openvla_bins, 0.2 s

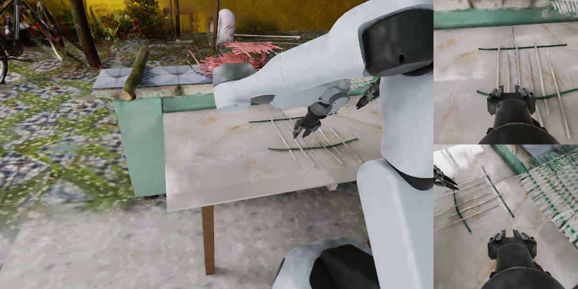R 665 -180 1188, -40 65 65, 29 -58 76, 27. L 340 -32 1048, -8 49 87, 98 -10 14, 39. Camera 655, 0 -79 -61

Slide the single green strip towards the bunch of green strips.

90 129 129 128 117 119 79 150 131 111 130 129 127 227
